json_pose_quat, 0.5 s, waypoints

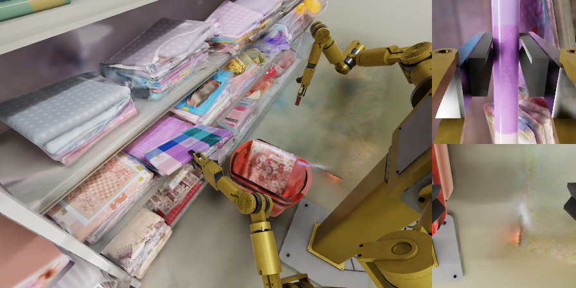R 423 -466 583, -1 -2 -100, 0 -100 2, 91. L 692 236 617, 86 -37 -35, -32 15 -94, 20. Camera 290 671 1337, 36 -57 -74, -84 -54 0
{"right": {"position": [0.423, -0.466, 0.583], "rotation": [0.008, 1.000, 0.001, -0.005], "gripper": 0.091}, "left": {"position": [0.692, 0.236, 0.617], "rotation": [0.315, -0.447, 0.690, -0.474], "gripper": 0.020}}

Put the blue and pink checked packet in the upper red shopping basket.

{"left": {"position": [0.672, 0.234, 0.640], "rotation": [0.315, -0.446, 0.686, -0.481], "gripper": 0.000}}
